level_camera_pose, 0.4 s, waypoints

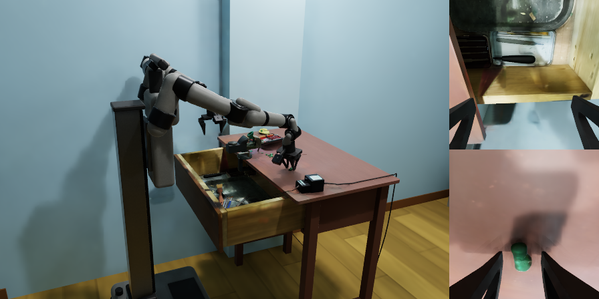R 307 705 1696, 16 97 17, -73 0 68, 36. L -63 622 1977, 1 100 1, -94 2 -35, 89. Camera 722, 0 34 94, 100 0 0
R577676674516597517427500568036 L484656744501600501406502465089

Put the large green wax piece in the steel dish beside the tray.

R577676675517597518427501568037 L483650749501600500407501463089
